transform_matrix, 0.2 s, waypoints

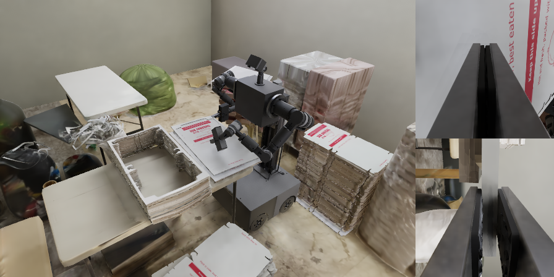R 72 -438 20, 100 5 -2, 2 2 100, 7. L 323 -70 65, -12 -70 -70, -12 -69 71, 0. Camera 1260 1238 1198, -46 -68 -56, -83 56 0
right matrix: -0.046 0.023 0.999 0.072 0.999 0.021 0.045 -0.438 -0.020 1.000 -0.024 0.020; gripper: 0.007
left matrix: 0.985 -0.123 -0.120 0.323 -0.172 -0.690 -0.703 -0.070 0.004 0.713 -0.701 0.065; gripper: 0.000

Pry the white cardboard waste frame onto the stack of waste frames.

right matrix: -0.050 0.034 0.998 0.043 0.998 0.042 0.049 -0.485 -0.040 0.999 -0.036 0.020; gripper: 0.000
left matrix: 0.986 -0.118 -0.116 0.322 -0.165 -0.698 -0.697 -0.068 0.001 0.706 -0.708 0.040
